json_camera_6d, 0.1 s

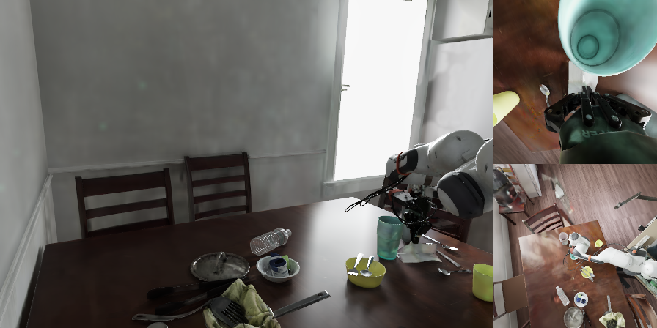R 609 274 1206, -3 98 17, -12 -17 98, 8. Camera 574, 3 -98 -21
{"arm": {"position": [0.609, 0.274, 1.206], "rotation": [-0.993, -0.010, -0.120, -0.116, -0.174, 0.978], "gripper": 0.008}}

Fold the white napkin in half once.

{"arm": {"position": [0.609, 0.274, 1.215], "rotation": [-0.993, -0.007, -0.120, -0.116, -0.178, 0.977], "gripper": 0.000}}
